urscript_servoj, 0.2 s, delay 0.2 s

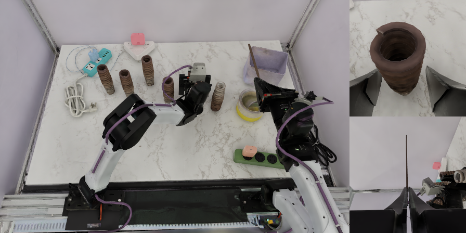R joints 5 39 31 7 1 90, 304 -237 302, 100 9 -1, -1 0 -100, 3. L joints -49 129 81 30 -47 -13, 462 -45 89, 98 0 -22, -1 -100 -1, 68. Camera -184 15 936, 49 1 -87, 2 -100 -1
servoj([0.0946, 0.6840, 0.5333, 0.1266, 0.0252, 1.5712]) # right
rq_move(247) # right
servoj([-0.8549, 2.2469, 1.4103, 0.5230, -0.8243, -0.2206]) # left
rq_move(52) # left

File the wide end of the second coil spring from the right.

servoj([0.0977, 0.6771, 0.5307, 0.1337, 0.0297, 1.5708]) # right
rq_move(255) # right
servoj([-0.8549, 2.2462, 1.4074, 0.5248, -0.8260, -0.2195]) # left
rq_move(64) # left
